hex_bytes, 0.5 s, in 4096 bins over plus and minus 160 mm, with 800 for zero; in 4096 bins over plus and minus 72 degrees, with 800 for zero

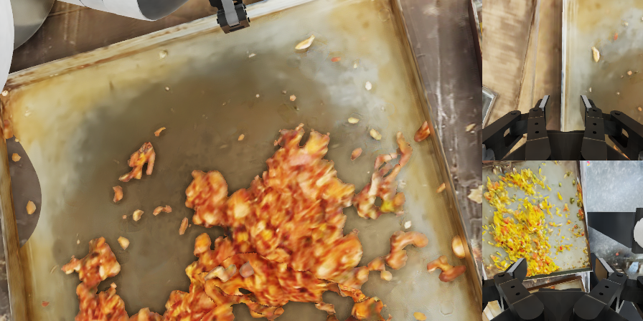R 320 430 36, 0 100 0, -7 0 -100, 85. L -123 690 363, -1 100 1, 25 1 -97, 38. Camera 754, -15 95 27, 99 16 0

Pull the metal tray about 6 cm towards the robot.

8008008008008008000028037FC8078028088068EC
